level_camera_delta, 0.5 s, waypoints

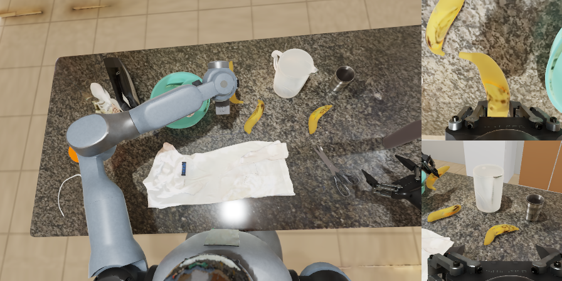R 410 778 143, -31 57 76, 92 -1 38, 103. L -19 894 480, 6 88 48, -100 6 3, 31. Camera 1020, -9 96 27, 100 10 0

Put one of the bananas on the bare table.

L504551521487500506499
